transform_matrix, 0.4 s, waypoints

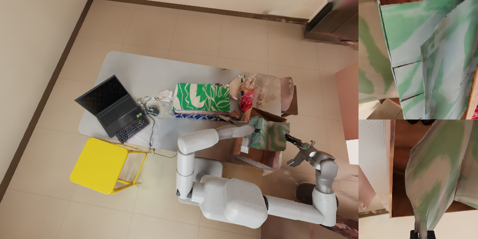R 425 -409 299, 62 6 -78, 8 99 14, 9. L 431 -189 300, 25 -61 -75, 20 79 -58, 9. Camera 149 284 1251, 27 5 -96, 16 -99 0
right matrix: -0.778 0.079 0.623 0.425 0.148 0.987 0.061 -0.409 -0.610 0.140 -0.780 0.299; gripper: 0.009
left matrix: -0.947 0.199 0.251 0.431 0.003 0.789 -0.614 -0.189 -0.320 -0.581 -0.748 0.300; gripper: 0.009

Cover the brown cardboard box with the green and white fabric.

right matrix: -0.799 0.076 0.597 0.423 0.133 0.990 0.051 -0.407 -0.587 0.120 -0.801 0.277; gripper: 0.000
left matrix: -0.944 0.217 0.250 0.436 0.018 0.789 -0.615 -0.195 -0.330 -0.576 -0.748 0.280; gripper: 0.000
